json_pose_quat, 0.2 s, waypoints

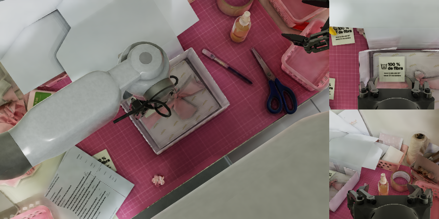R 289 -448 201, 72 32 -61, 41 -91 0, 89. L 323 -110 43, 0 0 -100, 4 -100 0, 68. Camera 120 -8 1068, 17 -11 -98, -55 -84 0
{"right": {"position": [0.289, -0.448, 0.201], "rotation": [0.091, -0.878, -0.190, -0.430], "gripper": 0.089}, "left": {"position": [0.323, -0.110, 0.043], "rotation": [0.002, 1.000, 0.021, -0.001], "gripper": 0.068}}

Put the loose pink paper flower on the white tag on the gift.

{"left": {"position": [0.324, -0.110, 0.047], "rotation": [0.003, 1.000, 0.022, 0.000], "gripper": 0.073}}
